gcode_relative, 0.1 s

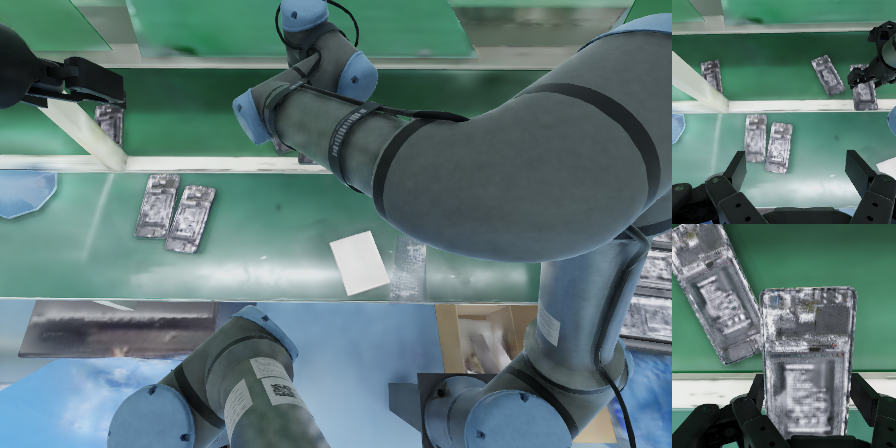R 599 56 64, 0 0 -100, 0 -100 0, 75. L 375 303 418, 47 2 -88, 1 -100 -2, 88. Camera 76 -4 749, 39 1 -92, 1 -100 -1

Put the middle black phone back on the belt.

T1 G91 G1 X19.0 Y-6.2 Z-8.2 A0.0 B0.0 C0.0 S34.9
